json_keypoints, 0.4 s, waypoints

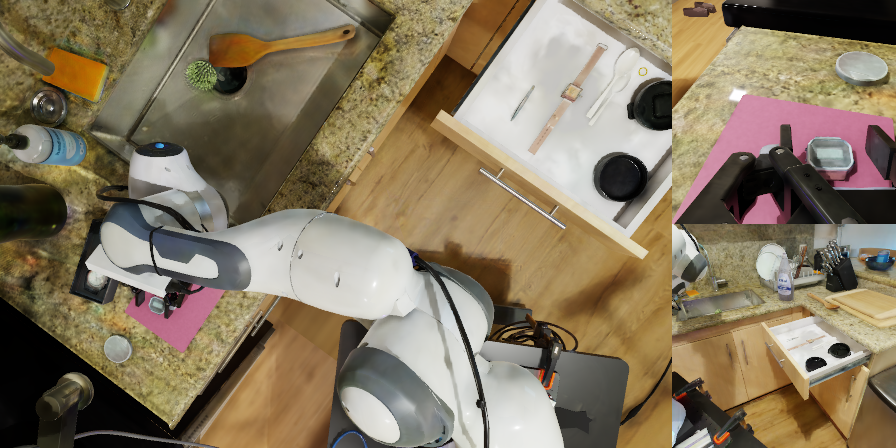R 134 654 31, -87 16 -47, 18 98 -2, 58. Camera 424 258 850, -9 9 -99, 16 -98 -10
{"arm": {"points": [239.0, 635.4, 86.5, 127.3, 615.7, 31.2, 141.7, 692.5, 30.0]}}

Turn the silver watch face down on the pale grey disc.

{"arm": {"points": [237.3, 635.1, 75.8, 125.5, 618.5, 19.8, 141.2, 694.5, 19.6]}}
